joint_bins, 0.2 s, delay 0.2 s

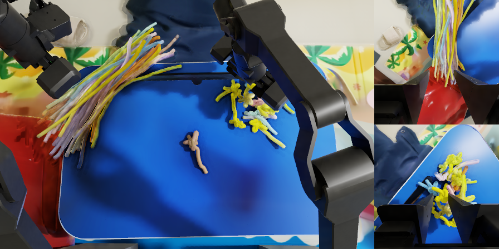R joints 19 131 111 -71 12 66, 423 -120 38, 3 -21 -98, -73 -68 12, 26. L joints 9 123 119 -86 3 53, 408 286 136, 1 -5 -100, -69 -72 2, 50. Camera 130 9 708, 28 2 -96, 1 -100 -2

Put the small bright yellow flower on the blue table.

130 132 140 119 128 130 53 128 128 128 128 128 128 153
